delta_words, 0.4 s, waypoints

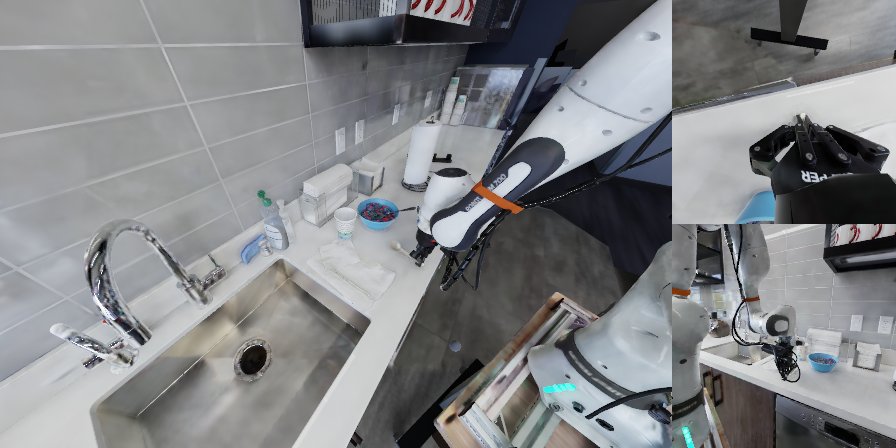R 278 579 456, 2 100 -1, -78 1 -62, 9. Camera 596, -2 65 76, 100 3 0

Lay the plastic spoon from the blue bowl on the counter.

R left 2 up 1 away 1 tipaway 1 ccw 2 tipleft 1 close 9
